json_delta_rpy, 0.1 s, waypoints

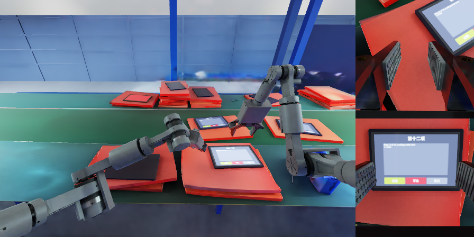R 647 -299 213, 31 2 -95, 4 -100 -1, 81. L 603 -91 171, 55 -33 -77, -50 -86 1, 31. Base. Camera 52 -2 638, 87 0 -50, 0 -100 0

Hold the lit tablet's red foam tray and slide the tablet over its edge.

{"right": {"position": {"x": 0.2, "y": 0.0, "z": -0.2}, "rotation": {"roll": 0.3, "pitch": 0.0, "yaw": 0.2}}, "left": {"position": {"x": -0.4, "y": -0.5, "z": -0.8}, "rotation": {"roll": -0.7, "pitch": 0.6, "yaw": -0.4}}, "base": {"forward": 14.7, "left": 1.1, "turn_left": 0.0}}
